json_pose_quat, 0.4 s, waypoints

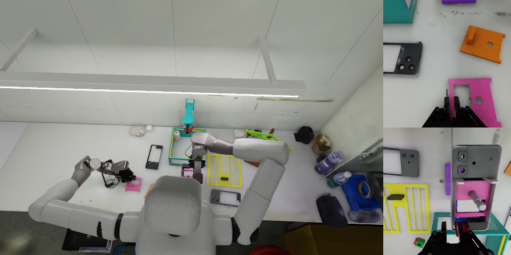R 342 -73 174, 1 1 -100, 2 100 1, 19. L 330 302 14, -1 -71 -71, -100 1 0, 9. Camera -126 -46 1235, 57 1 -82, 3 -100 1
{"right": {"position": [0.342, -0.073, 0.174], "rotation": [0.006, 0.011, 1.000, 0.003], "gripper": 0.019}, "left": {"position": [0.330, 0.302, 0.014], "rotation": [0.273, 0.649, -0.658, 0.269], "gripper": 0.009}}

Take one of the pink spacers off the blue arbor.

{"right": {"position": [0.342, -0.069, 0.174], "rotation": [-0.004, 0.009, 1.000, -0.001]}, "left": {"position": [0.331, 0.301, 0.014], "rotation": [0.272, 0.650, -0.657, 0.268], "gripper": 0.000}}
